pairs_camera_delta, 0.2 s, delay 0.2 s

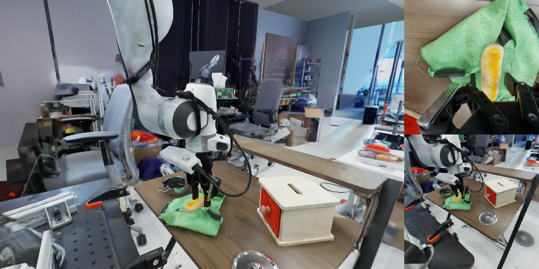R -3 201 626, 0 97 25, -66 -19 72, 49. Camera 387, 0 -97 -24

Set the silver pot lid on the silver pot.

position x=+27 y=-26 z=-66 rotation rx=-0.5 ry=+0.4 rz=+0.6 grip=-1
